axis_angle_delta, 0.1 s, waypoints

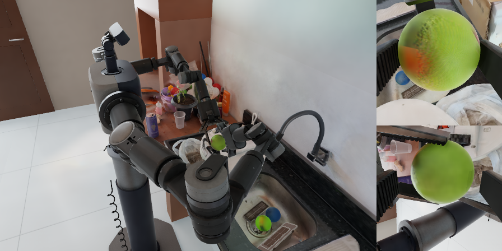R 362 -293 268, 10 73 -68, 9 -68 -72, 73. L 364 -271 246, -6 -81 -58, -94 24 -24, 67. Camera -67 -994 902, 31 77 -56, 93 -37 0

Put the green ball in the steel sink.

right position: 0.0 -0.1 0.0; rotation: 0.59 0.00 -0.81 0.4; gripper: 7.5
left position: 0.0 -0.5 0.7; rotation: -0.61 0.78 -0.14 0.4; gripper: 6.2
